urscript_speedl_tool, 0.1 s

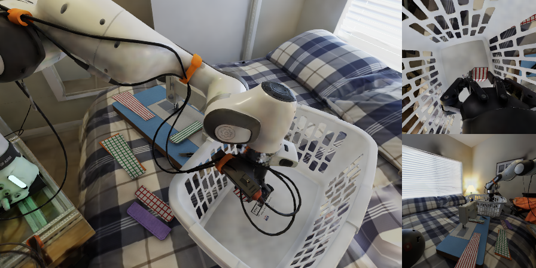R 139 558 327, -3 100 -4, -59 1 80, 47. Camera 732, 1 70 71, 100 -2 0

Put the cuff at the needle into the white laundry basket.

speedl(in_tool([-0.002, -0.030, 0.123, 0.04, -0.01, -0.10]), a=5)
rq_move(147)
